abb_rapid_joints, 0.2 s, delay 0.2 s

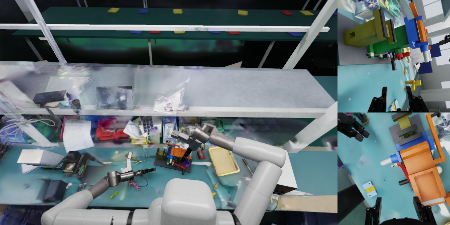R joints 120 30 -118 -99 118 64 9, 361 -38 238, -10 29 -95, 83 -50 -24, 59. L joints -17 82 60 -109 -111 19 -34, 325 160 116, 33 -90 -28, -21 -36 91, 35. Camera -52 57 1192, 63 0 -77, 2 -100 1
T_ROB_R: MoveAbsJ [119.9,30.3,-117.9,-99.4,117.7,63.7,8.6], vmax, fine, tool0;
T_ROB_R: g_MoveTo 59.5;
T_ROB_L: MoveAbsJ [-17.1,82.3,60.5,-108.7,-111.1,18.8,-34.5], vmax, fine, tool0;
T_ROB_L: g_MoveTo 34.5;

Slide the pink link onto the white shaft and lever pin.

T_ROB_R: MoveAbsJ [123.1,47.7,-131.7,-115.5,137.2,44.0,-3.7], vmax, fine, tool0;
T_ROB_R: g_MoveTo 44.3;
T_ROB_L: MoveAbsJ [-8.8,100.0,68.3,-122.4,-91.4,-6.8,-25.6], vmax, fine, tool0;
T_ROB_L: g_MoveTo 45.2;
